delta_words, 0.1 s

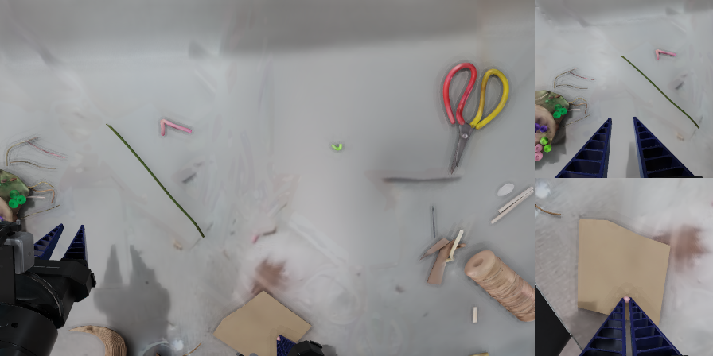R 42 732 -370, -27 95 17, 50 -1 86, 7. L -270 621 -141, 4 82 57, 100 0 -7, 29. Camera 762, 2 99 -11, 100 -2 0

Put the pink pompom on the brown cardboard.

R right 1 down 4 near 1 tipaway 0 close 7 L tipaway 0 open 1
